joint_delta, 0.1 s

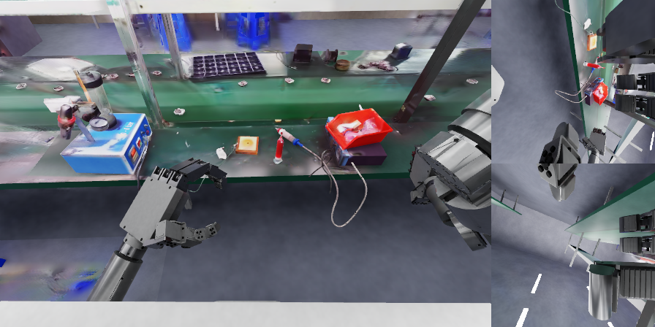R joints -2 112 45 104 16 -66 -53, 462 -575 259, -10 -99 -8, -97 11 -23, 79, tips -60 -48 147, -82 -139 145, -60 -160 143, -6 -90 64. L joints -67 -77 -46 136 107 -16 66, 318 75 329, 11 -70 -71, 98 -3 19, 71, tips -58 72 137, -71 149 129, -49 176 130, -11 105 32. Torso joints 88. Base. Camera 59 2 755, 66 1 -75, 0 -100 0

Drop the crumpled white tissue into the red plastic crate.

R548514580535448435421502t500500500i500501500m500500500r500500500 L500500500500500500500501t499500500i500500500m500500500r500500500
